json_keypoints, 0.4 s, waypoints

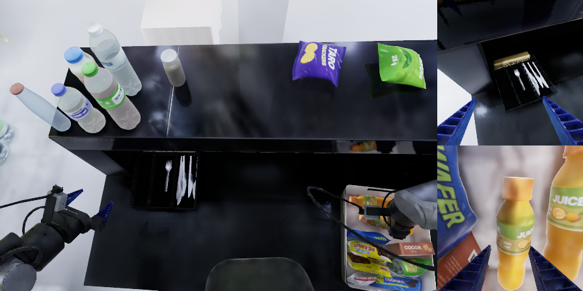R 248 -510 35, -13 -4 -99, 96 -25 -11, 58. L 340 408 313, 75 -33 -57, -39 -92 1, 103. Camera 141 -10 1099, 39 7 -92, -4 -100 -9
{"right": {"points": [263.5, -505.0, 154.3, 210.6, -500.8, 39.8, 285.9, -519.9, 31.0]}, "left": {"points": [250.0, 447.3, 381.4, 316.3, 350.9, 314.1, 364.6, 464.4, 312.3]}}

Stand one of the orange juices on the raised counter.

{"right": {"points": [264.2, -500.6, 155.0, 212.0, -496.4, 40.4, 286.6, -514.9, 31.8]}}
